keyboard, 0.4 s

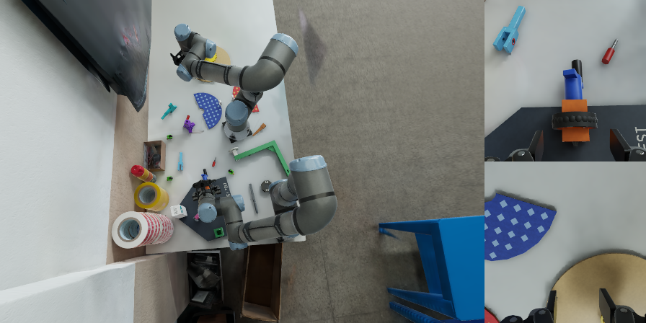R -255 1274 887, 5 100 7, -67 -2 75, 45. L -185 1335 220, -14 87 47, 96 0 28, 66. Camera 1429, 0 96 26, 100 0 0

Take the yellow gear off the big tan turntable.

R> d2 r1 w24 i1 e2 l2
